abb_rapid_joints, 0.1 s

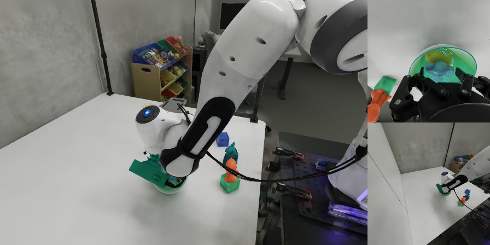R joints 37 53 -24 -105 9 148 115, 592 83 55, -3 -28 -96, 98 -19 3, 88. Camera 355 572 641, 29 -79 -53, -94 -35 0
MoveAbsJ [37.0,53.1,-24.4,-105.5,8.6,147.6,115.0], vmax, fine, tool0;
g_MoveTo 87.6;

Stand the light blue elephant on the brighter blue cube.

MoveAbsJ [34.5,53.6,-22.1,-104.9,10.2,148.5,113.4], vmax, fine, tool0;
g_MoveTo 87.4;
